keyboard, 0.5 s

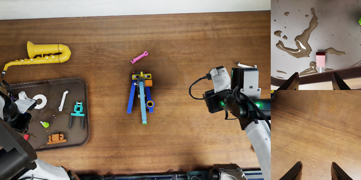R 253 716 257, -15 87 47, 95 0 30, 35. L -426 825 164, -12 97 -23, 96 5 -27, 39. Camera 890, 0 93 36, 100 0 0

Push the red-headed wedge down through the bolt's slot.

R> x1 L> a3 f21 s8 q1 l1
